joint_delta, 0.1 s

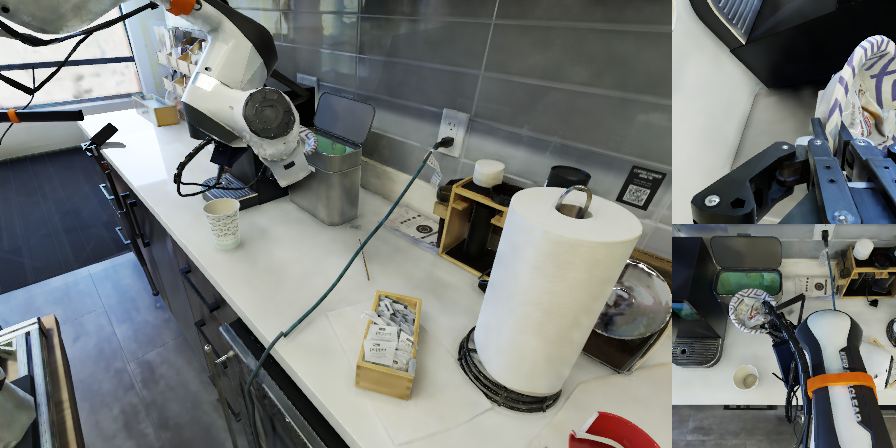R joints -5 4 3 -125 80 128 -9, 626 129 239, 42 75 -50, 54 24 81, 11. Camera 260 -571 539, 52 67 -53, 80 -61 1

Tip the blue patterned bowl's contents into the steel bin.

R518559517600503487581499
